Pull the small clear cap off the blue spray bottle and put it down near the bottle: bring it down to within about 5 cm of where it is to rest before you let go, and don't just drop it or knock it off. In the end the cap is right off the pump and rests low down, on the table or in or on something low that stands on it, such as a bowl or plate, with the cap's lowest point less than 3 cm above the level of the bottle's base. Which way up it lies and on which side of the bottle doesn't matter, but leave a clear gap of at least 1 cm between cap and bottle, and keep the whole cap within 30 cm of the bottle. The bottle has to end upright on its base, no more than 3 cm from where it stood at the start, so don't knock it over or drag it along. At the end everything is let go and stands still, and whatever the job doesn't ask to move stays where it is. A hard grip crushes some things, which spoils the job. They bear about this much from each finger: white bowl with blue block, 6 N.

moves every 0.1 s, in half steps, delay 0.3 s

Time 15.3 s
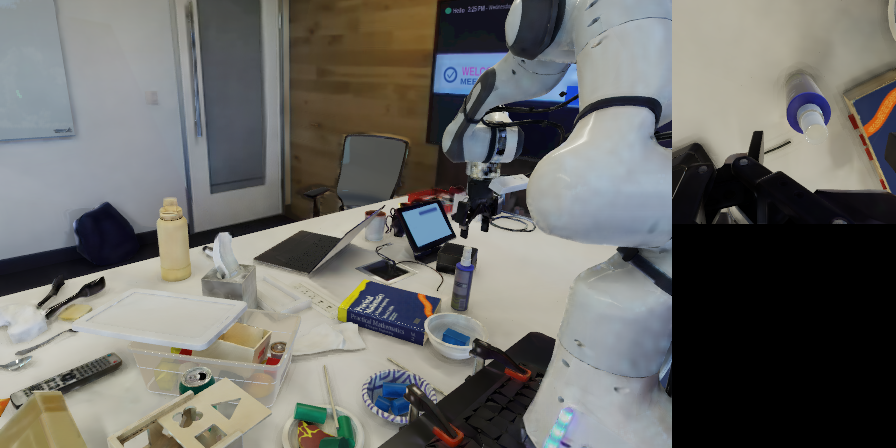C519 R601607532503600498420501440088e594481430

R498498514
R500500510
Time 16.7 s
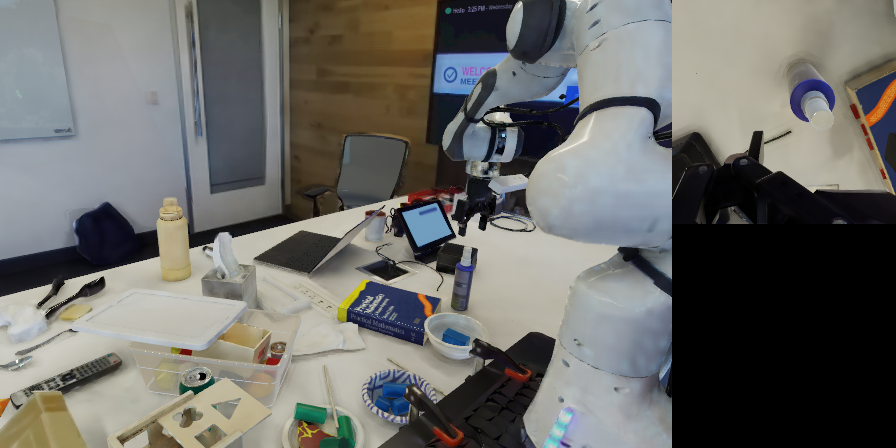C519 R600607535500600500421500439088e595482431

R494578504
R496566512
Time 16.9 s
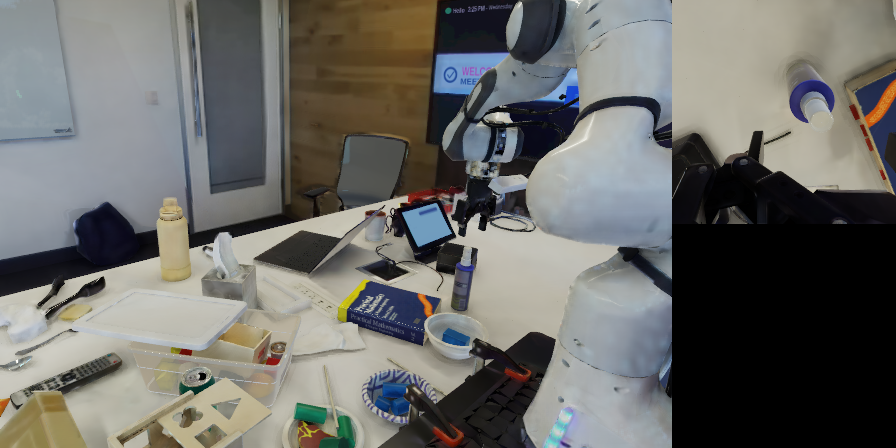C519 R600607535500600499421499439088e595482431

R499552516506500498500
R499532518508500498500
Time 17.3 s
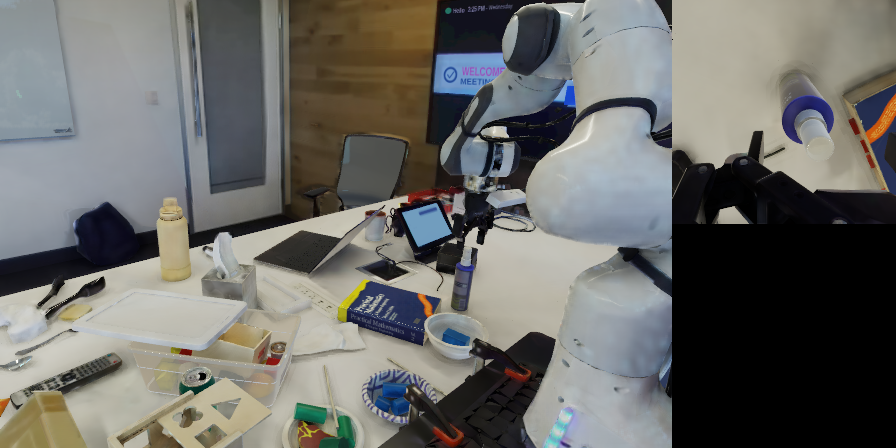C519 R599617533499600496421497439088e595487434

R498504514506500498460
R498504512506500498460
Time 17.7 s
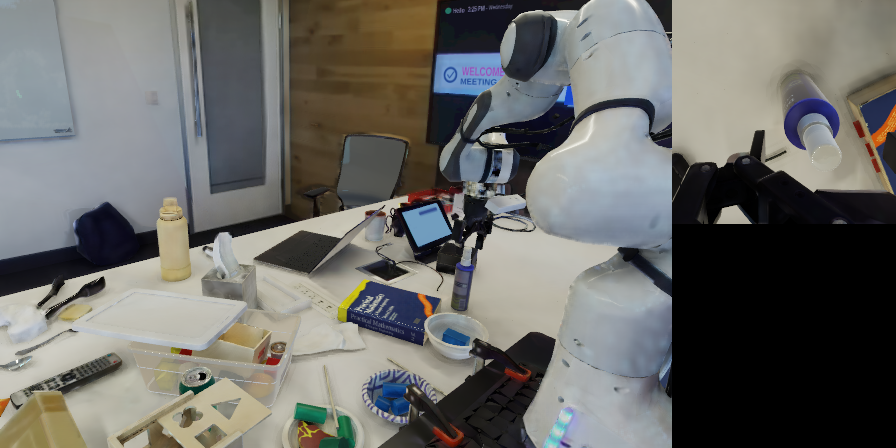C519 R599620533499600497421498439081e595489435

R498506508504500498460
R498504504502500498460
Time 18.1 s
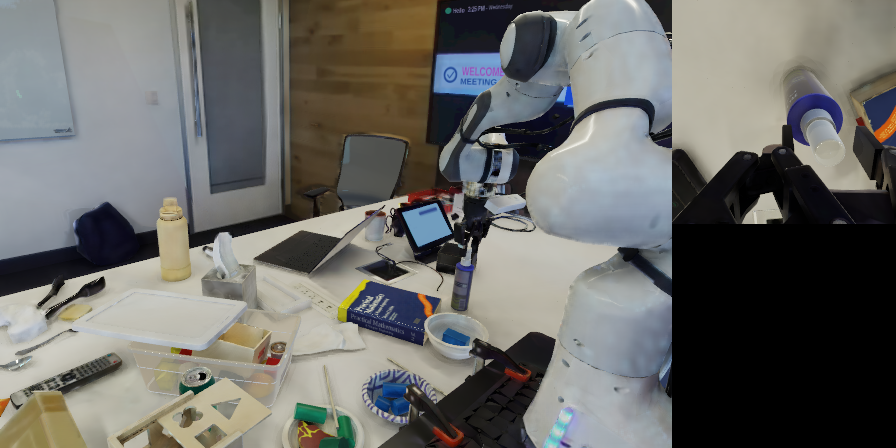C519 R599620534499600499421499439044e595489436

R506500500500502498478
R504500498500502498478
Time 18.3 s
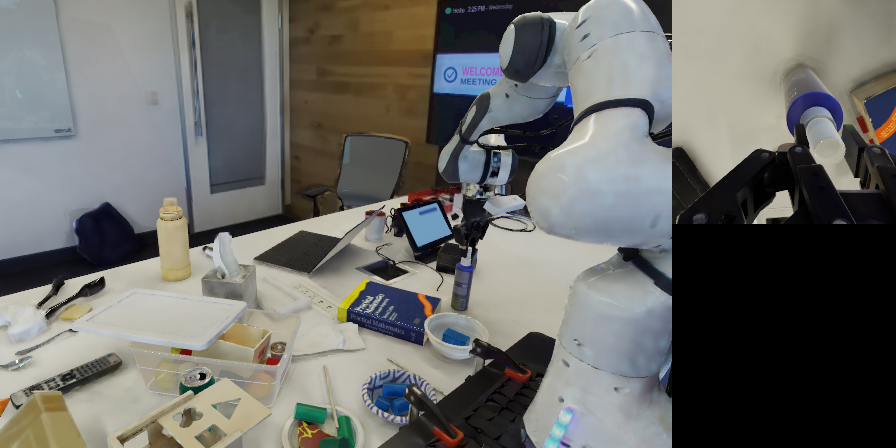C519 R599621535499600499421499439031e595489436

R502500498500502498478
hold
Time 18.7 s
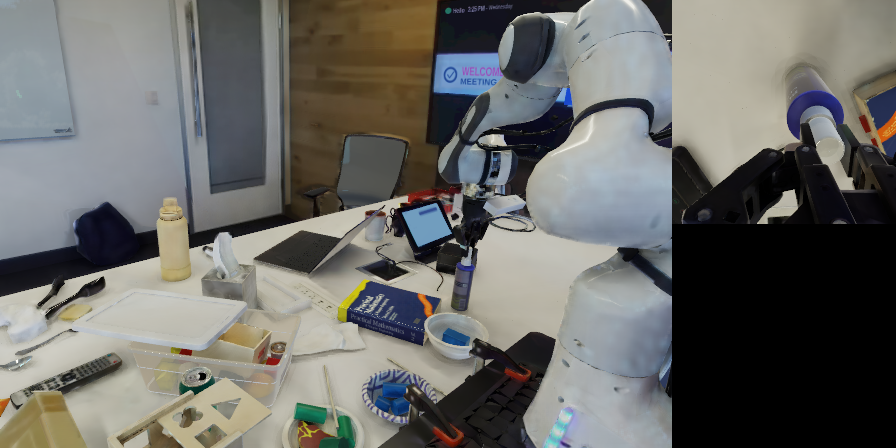C519 R599621535500600500421500439022e595490436

hold
R502494498
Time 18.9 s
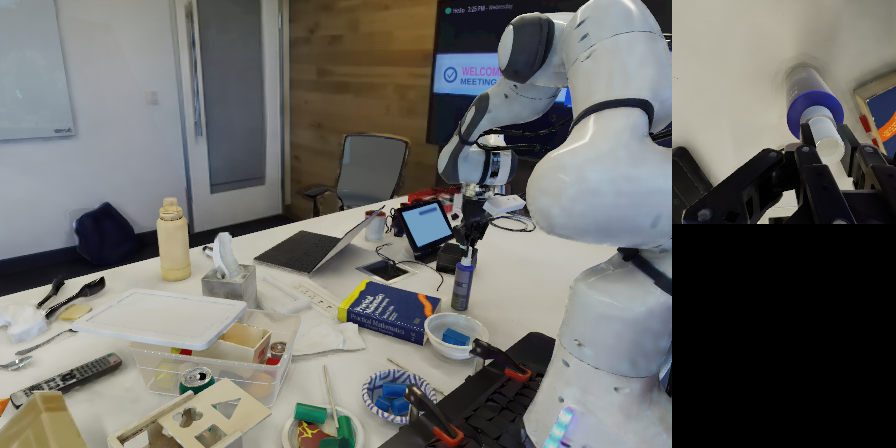C519 R599621535500600500420500439023e594490436

R502490498
R502480498
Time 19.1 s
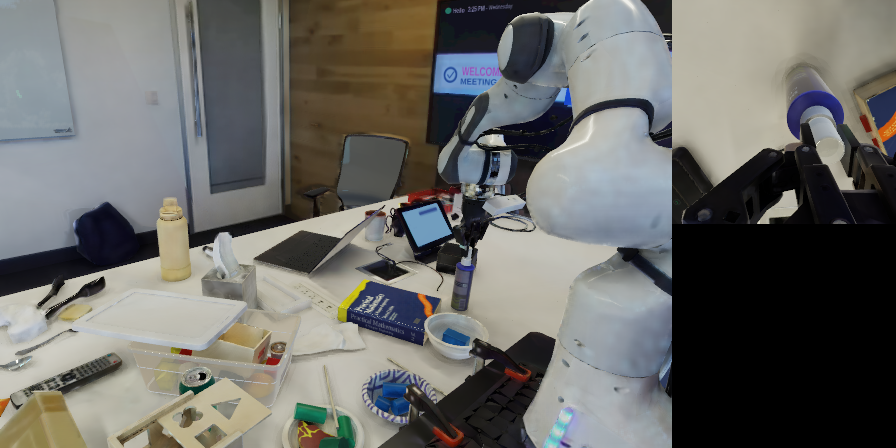C519 R599621535500600500420500440023e594490436

R502472498
R502460498
R502448496
R500440494
R500436490
R499442482
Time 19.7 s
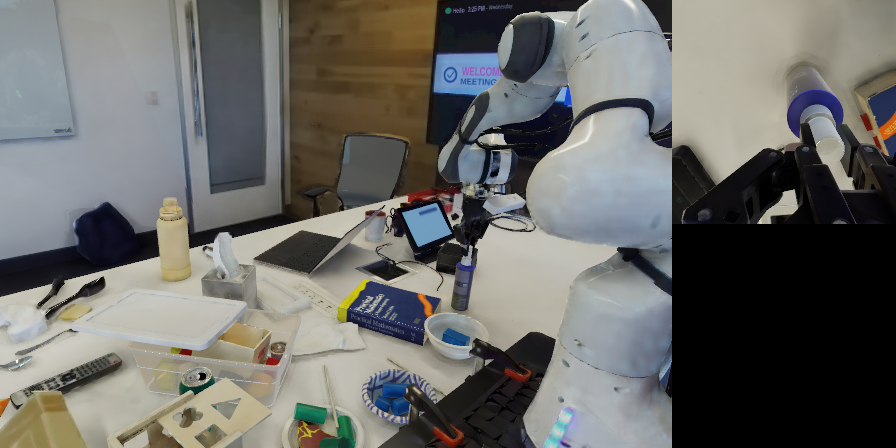C519 R599620536500600500420501440023e594489435

R499448478494498500490
R497462476492498500490
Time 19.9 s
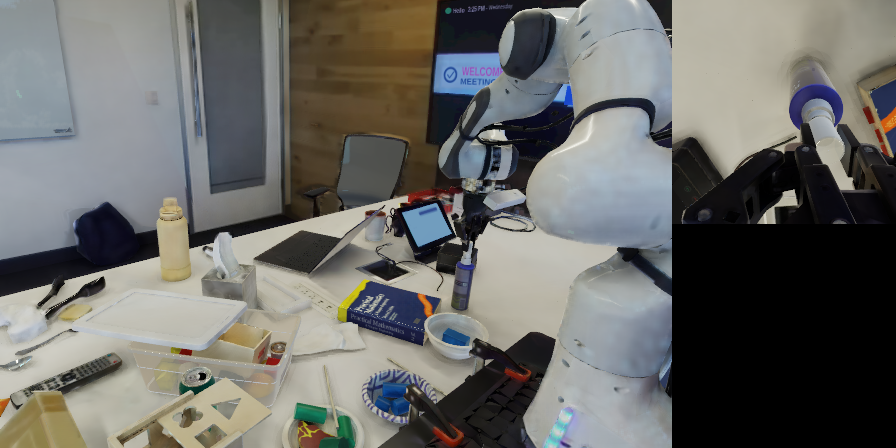C519 R599616537500600502420502440022e594488435

R497474474492498500490
R497482474492498500490
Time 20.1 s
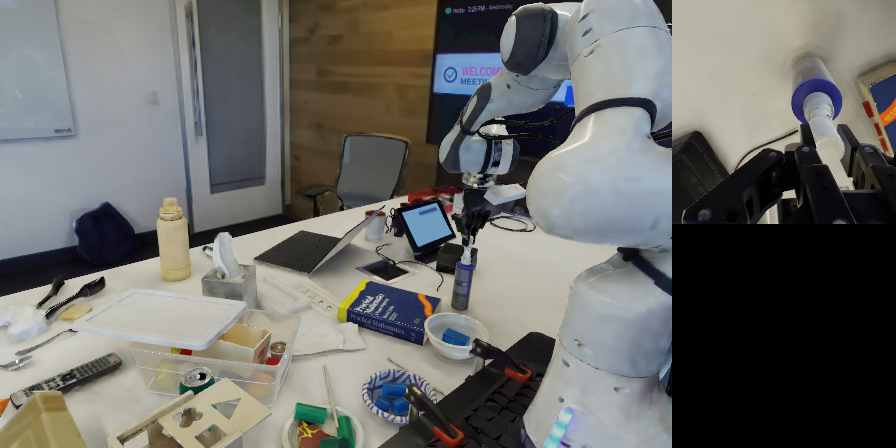C519 R599614538501600503420502440022e594486434

R497486476494498500490
R497486476494498500490
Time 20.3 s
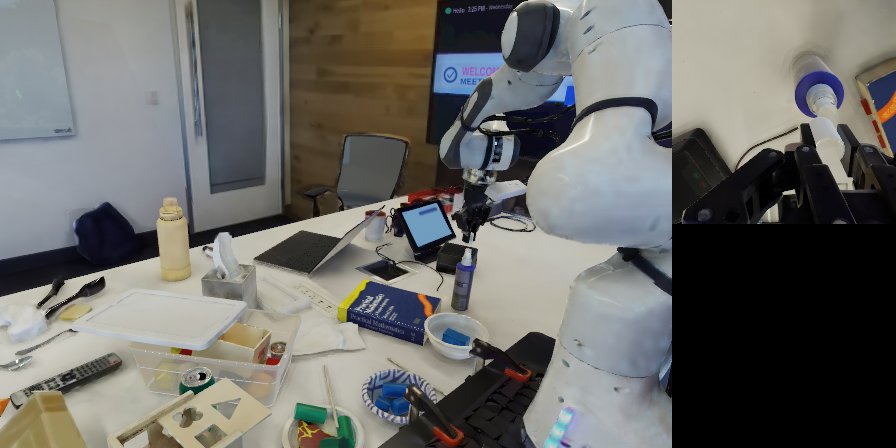C519 R599611538501600503420502440022e594485433

R497484478494498500490
R497484480
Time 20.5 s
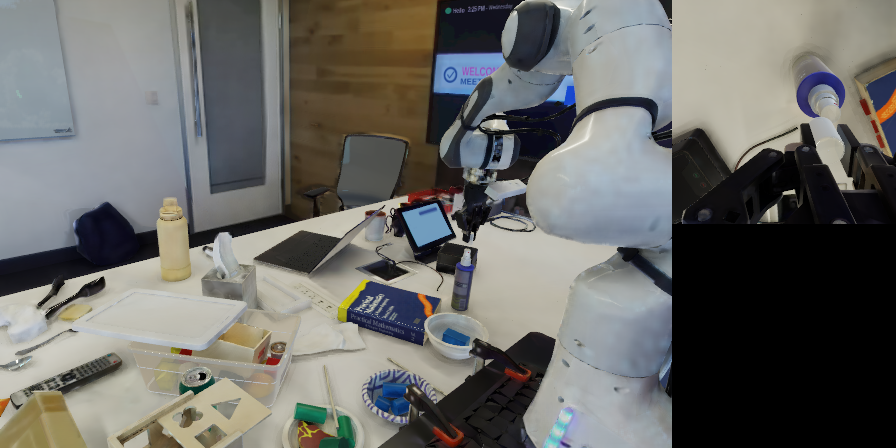C519 R599611538501600502420502440022e594485433

R500486486
R500492492
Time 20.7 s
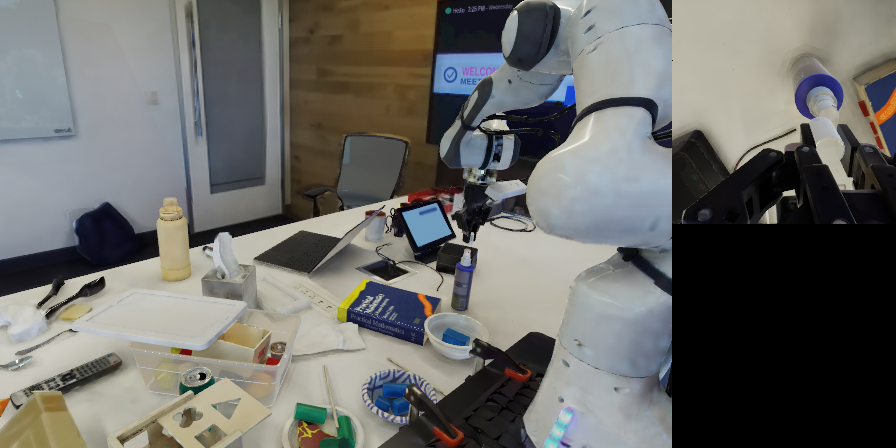C519 R599611537501600502420502440022e594485433

hold
hold
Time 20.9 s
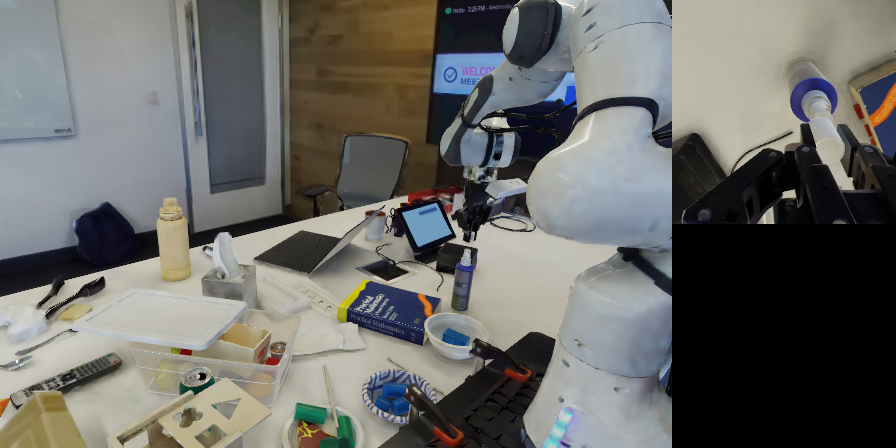C519 R599610536500600500420501440022e594484432

R498506502
R498504504
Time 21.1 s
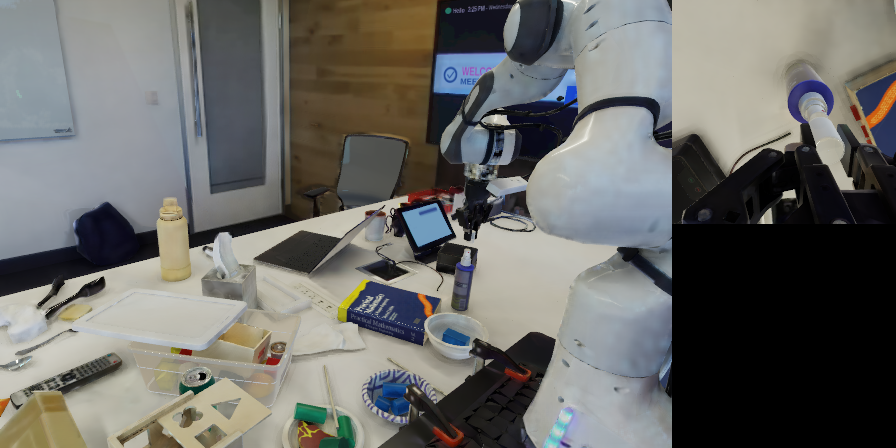C519 R599608535501600500420500439022e594483431

R500504504
R500502506
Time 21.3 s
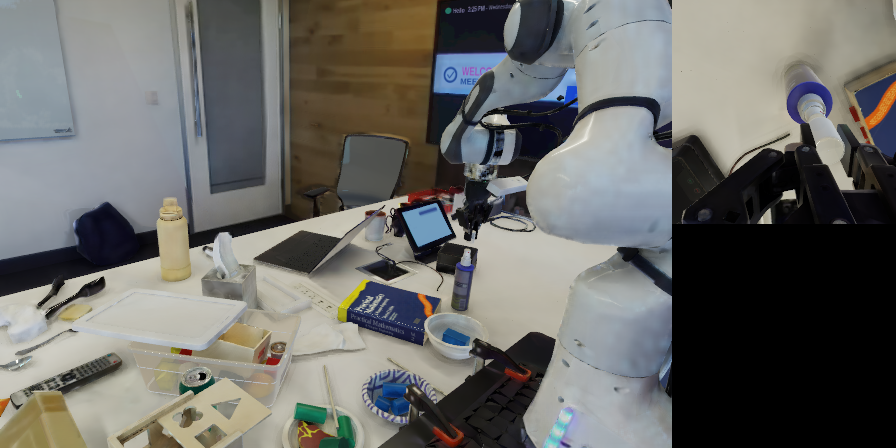C519 R599608534501600499420500439022e594482431

R502502506
R502502506
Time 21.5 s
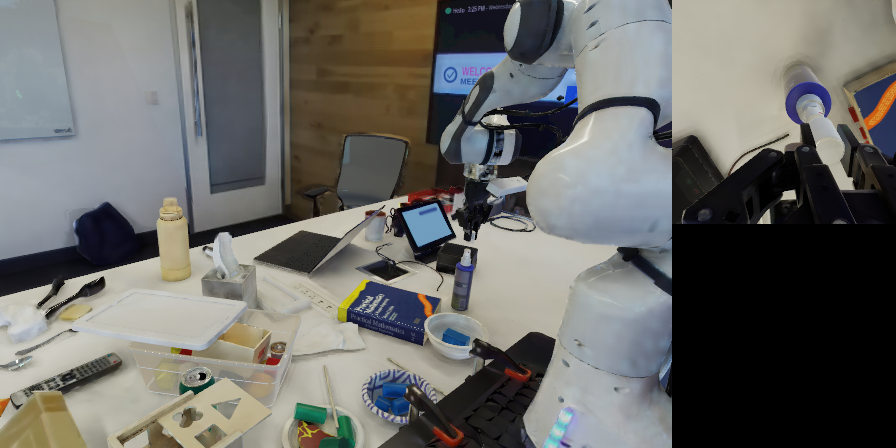C519 R599608534501600499421500439022e594482431

R502502506
R502502506
R524506485
R545510465
R547510461
R551522452
R548530446
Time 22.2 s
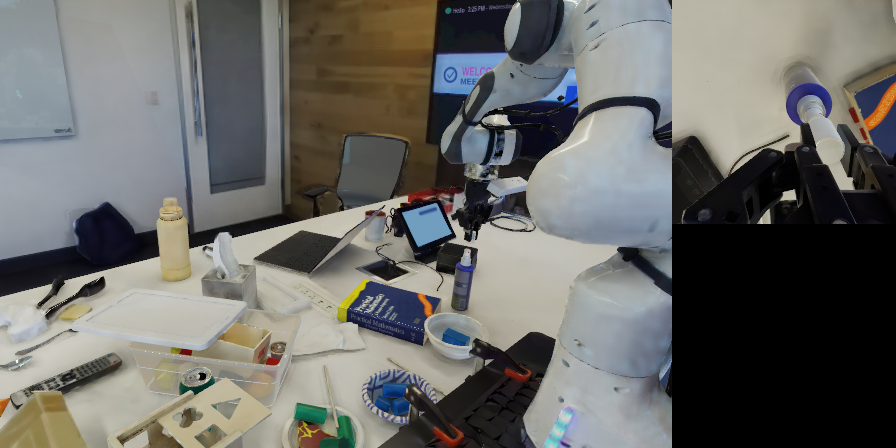C519 R600609533501600499421500439022e595482431

R548538440
R542552445
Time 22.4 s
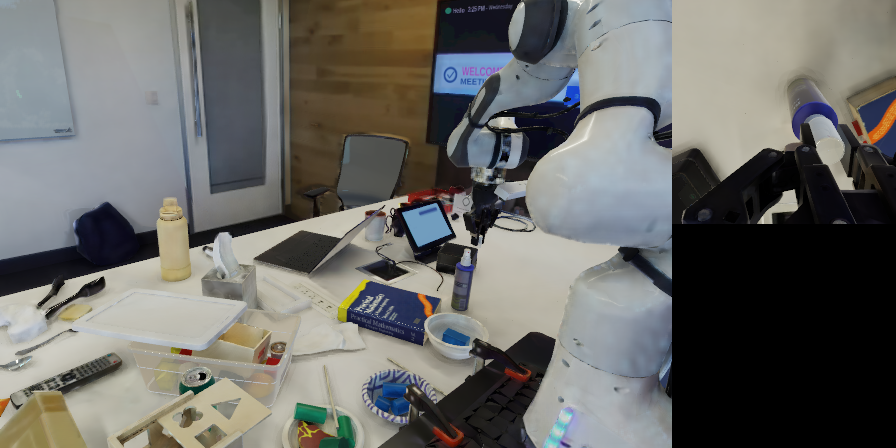C519 R604611531501600498421499439022e596482431

R538564451
R533572459
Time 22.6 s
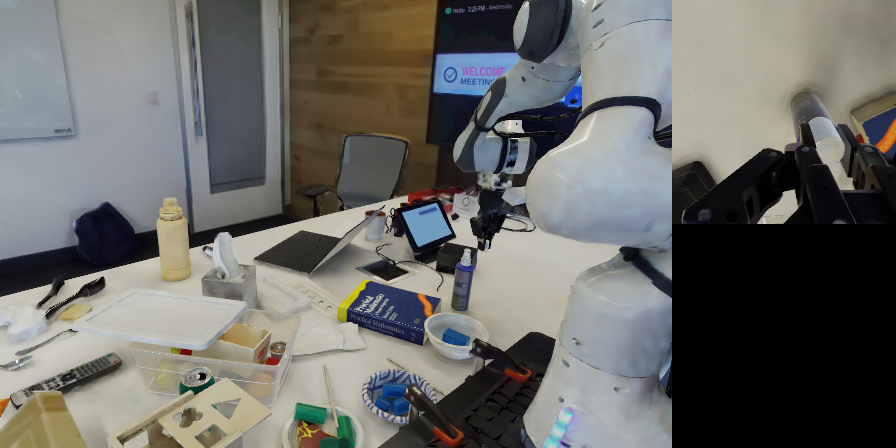C519 R608614528501600498421499439022e598482430

R527584469
R523594477
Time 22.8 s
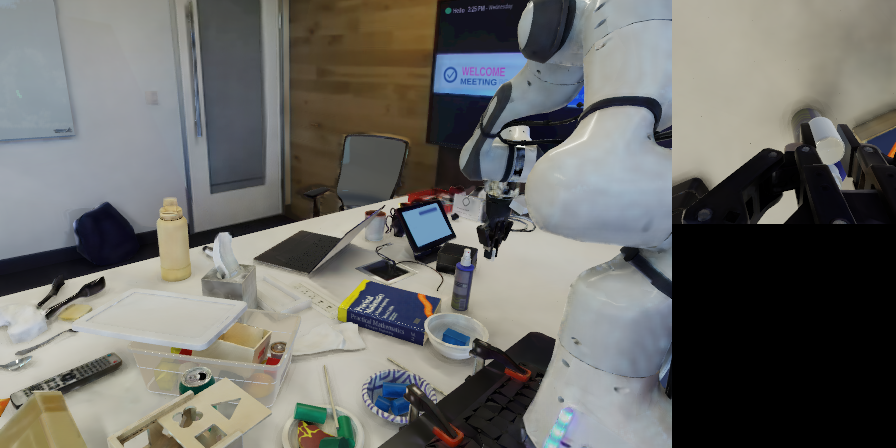C519 R611617524501600498421499439022e599482430

R520598485
R516602491
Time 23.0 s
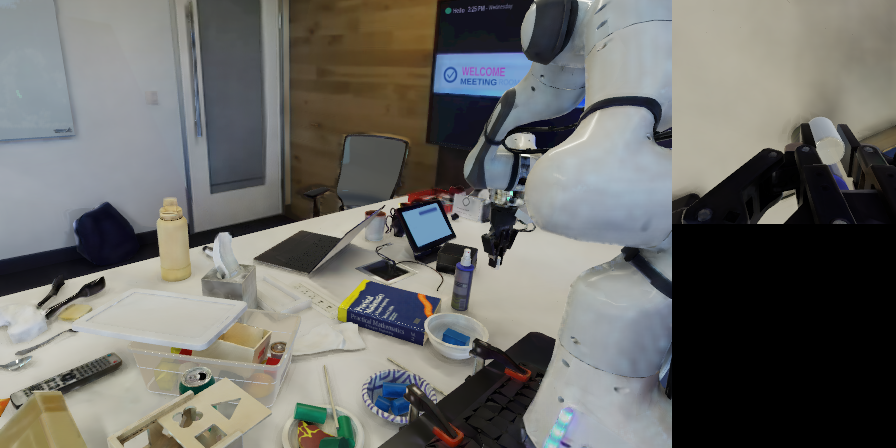C519 R614621521500600498421499439022e601482430

R514604496
R514600502
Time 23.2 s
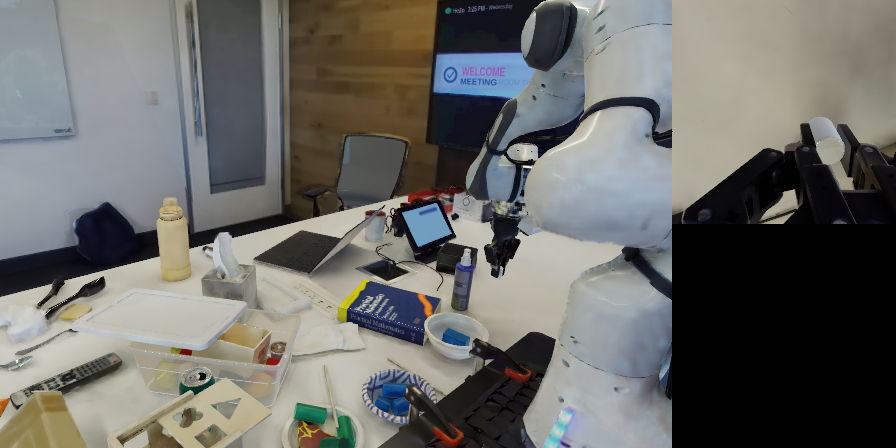C519 R616629518500600498421499439022e602486432

R512572510
R512566516
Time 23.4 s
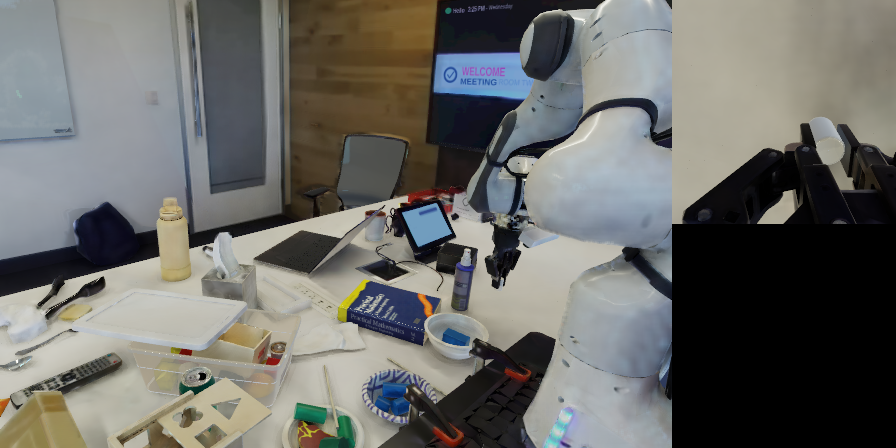C519 R617637516500600498421499439022e603489435

R511558518
R511554518
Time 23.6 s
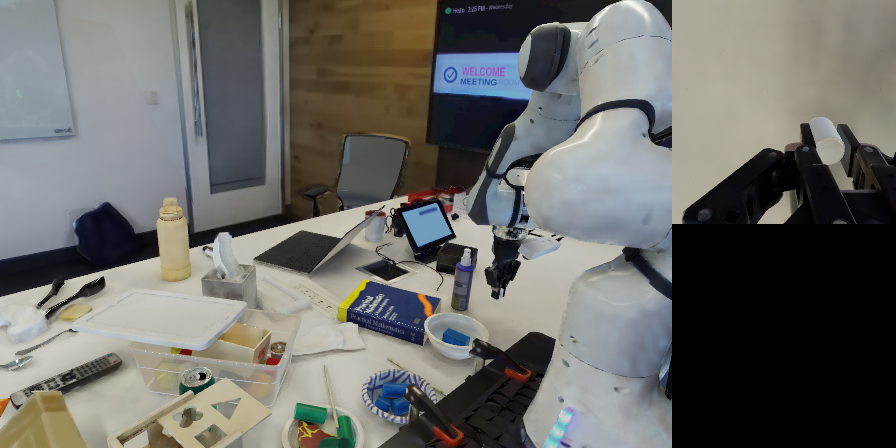C519 R617643514500600497421499439022e604493437

R511552516
R511544516
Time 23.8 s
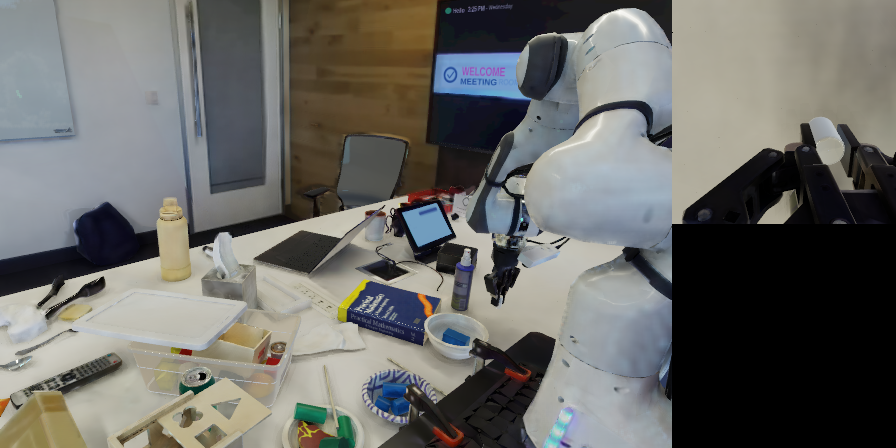C519 R617647514500600497421498439022e604496438

R511538516
R509532516
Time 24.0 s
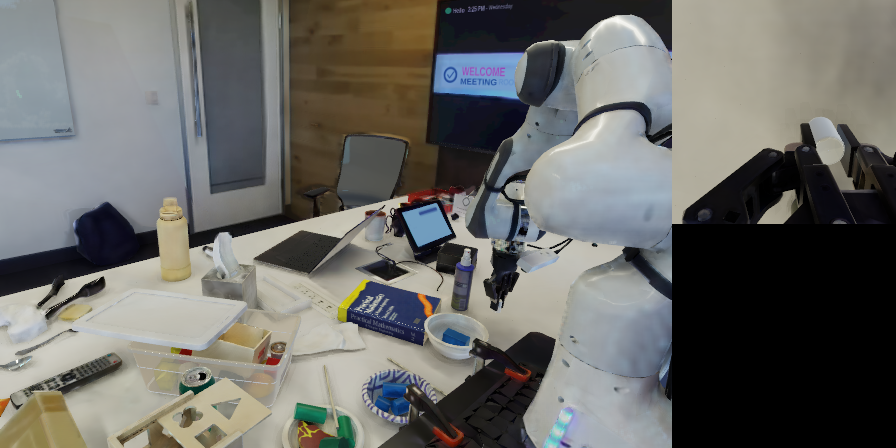C519 R617650514500600497421499439022e605499439

R509530516
R508528514
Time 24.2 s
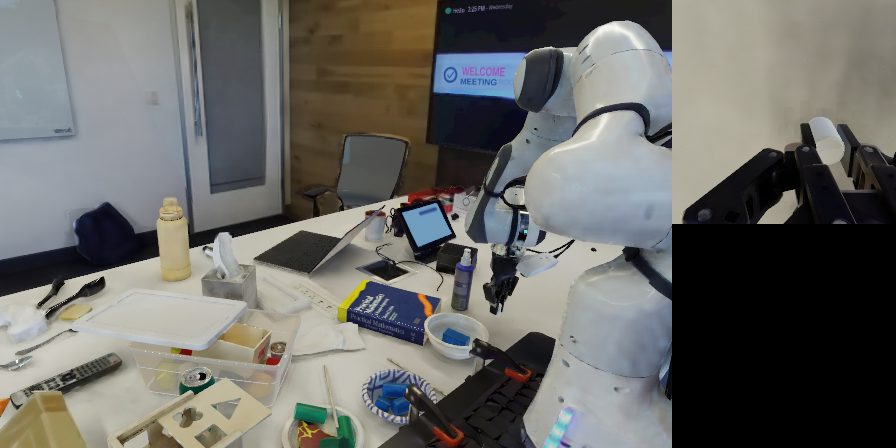C519 R618654514500600497421498439022e605502440

R508528514
R508528514
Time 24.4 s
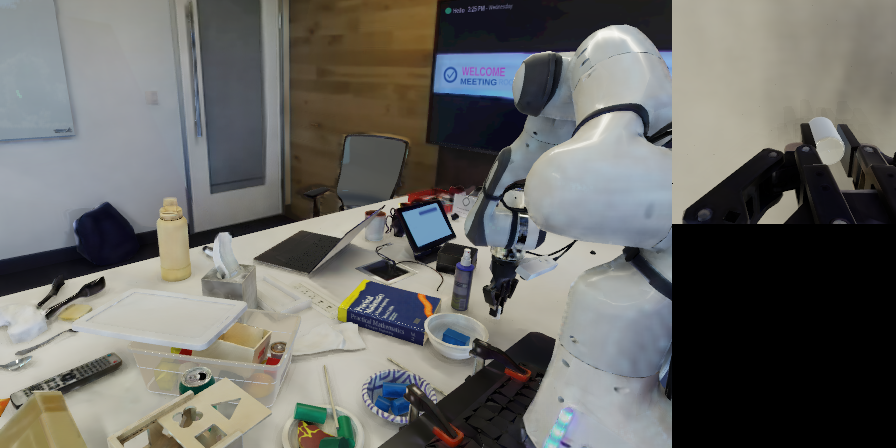C519 R618656514500600497421498439022e605503441

R508522514
R508518514
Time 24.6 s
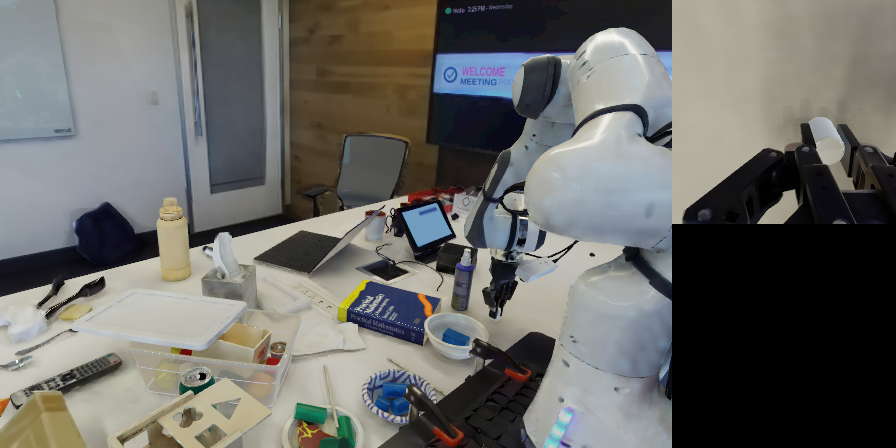C519 R618657514500600497421498439022e605504441

R508512512
R508510512
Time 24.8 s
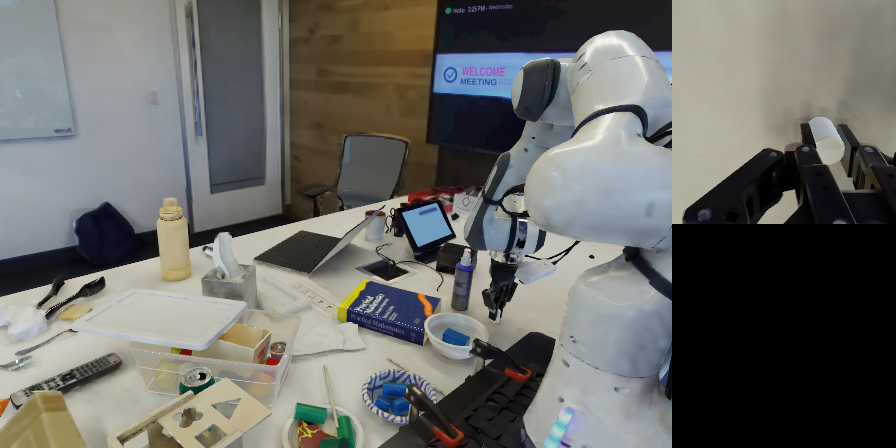C519 R618658514500600497421498439022e605505441

R508508512
R508508512
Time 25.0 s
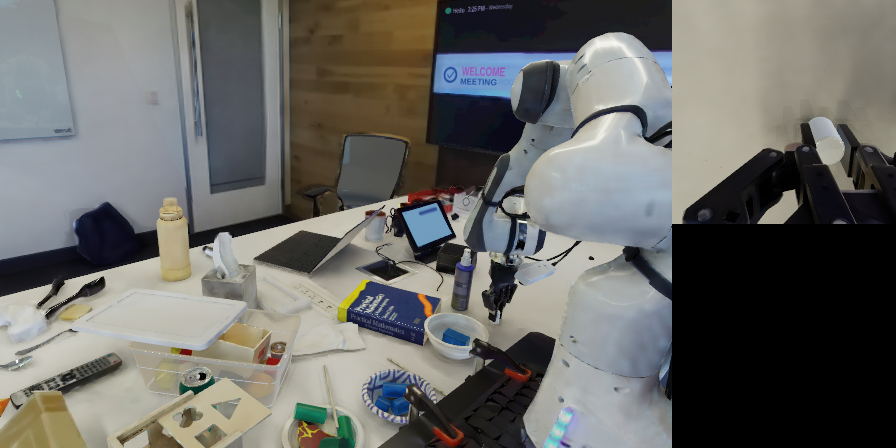C519 R618659514500600497421498439022e605506442

R506508508
R504506506
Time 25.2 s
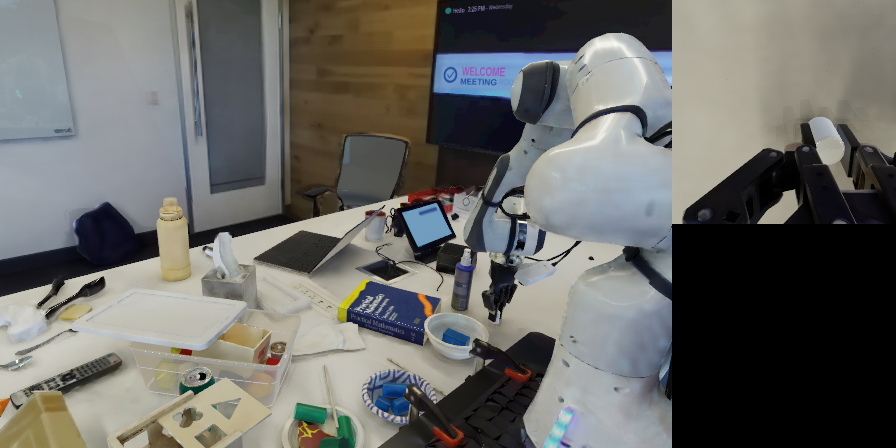C519 R618659514500600498421499439022e605506442

R502504504
hold
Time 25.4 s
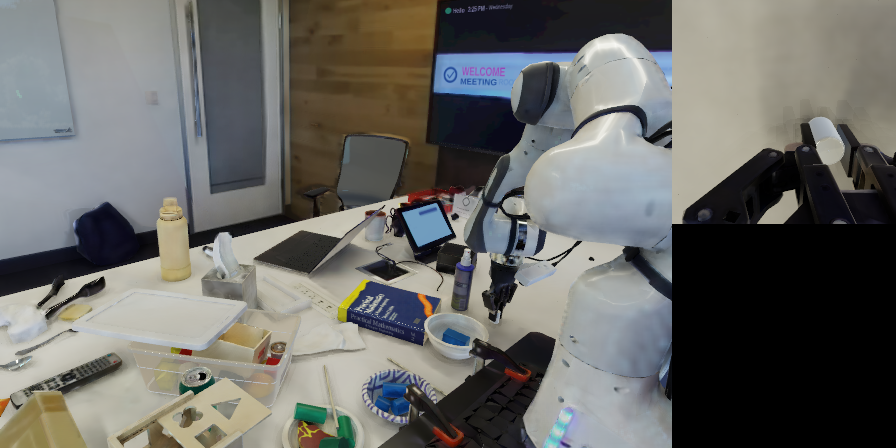C519 R618660515500600499421500439022e605507442

hold
hold
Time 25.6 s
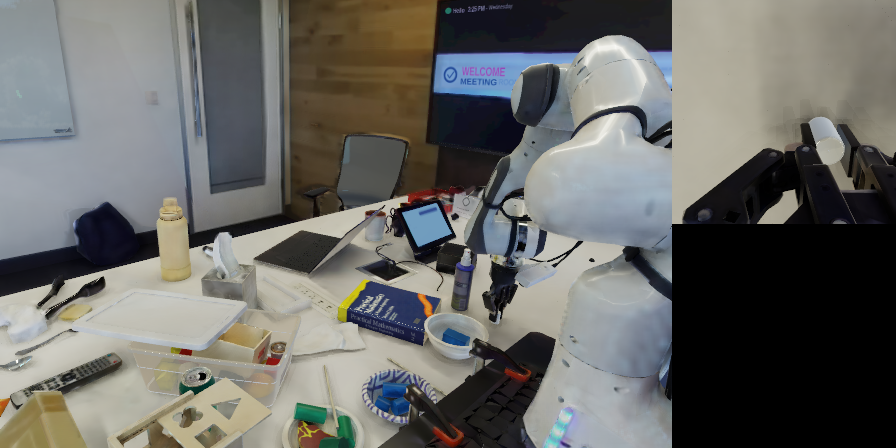C519 R619660516500600500421500439022e606508442

hold
R500498498500502500516
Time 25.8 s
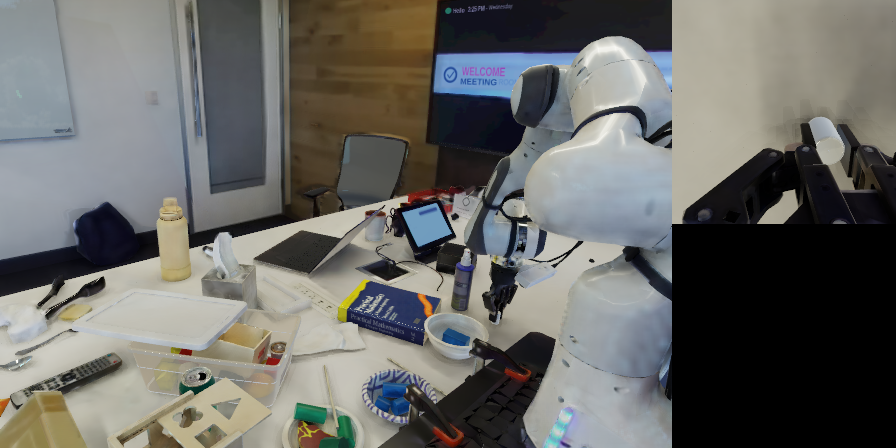C519 R619661516500600500421500439022e606508442

R500498498500502500516
R498498498500500500516
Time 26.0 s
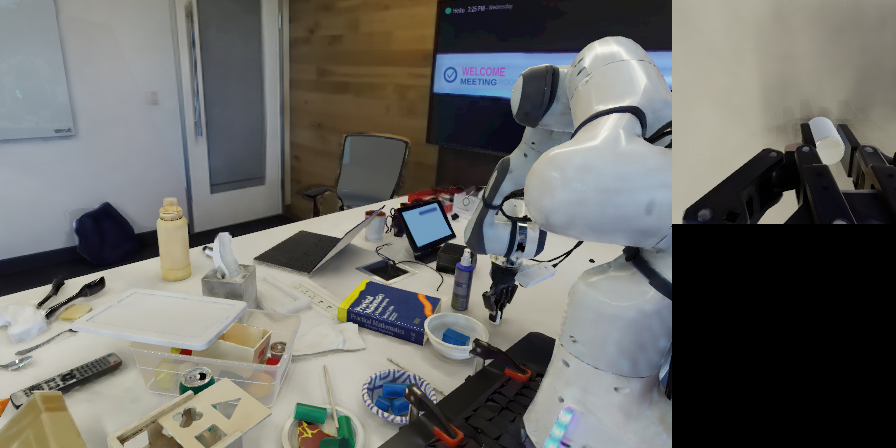C519 R619661516500600500421500439022e606508442

R498498498500500500509
hold
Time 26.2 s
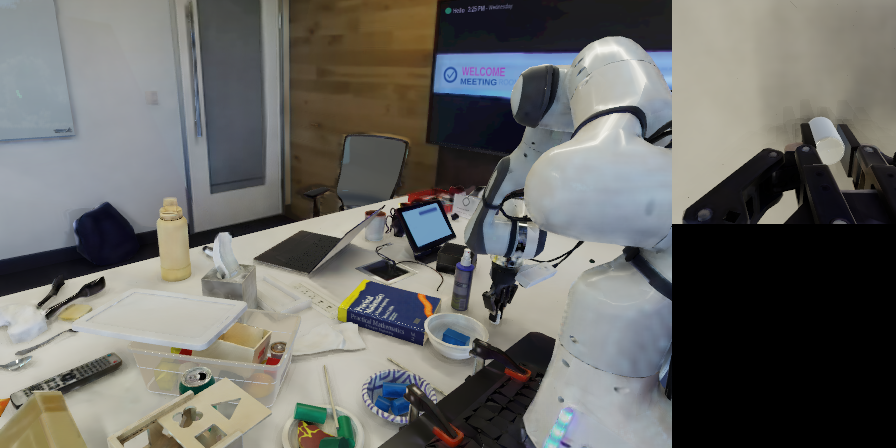C519 R619661516500600500420500439026e606508442

hold
hold
